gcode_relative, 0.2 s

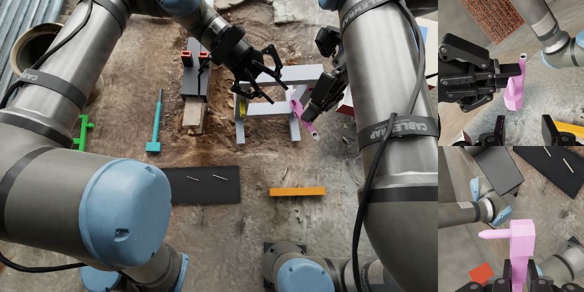R 374 -222 355, -71 52 -47, 16 -53 -83, 17. L 436 -154 340, -59 -76 -26, -62 63 -46, 40. Camera 159 -57 831, 27 6 -96, 8 -100 -4

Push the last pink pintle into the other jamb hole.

T1 G91 G1 X0.0 Y0.0 Z0.0 A0.0 B0.0 C0.0 S0.3
T2 G91 G1 X-7.6 Y-16.8 Z8.1 A3.2 B-2.5 C-7.0 S40.2
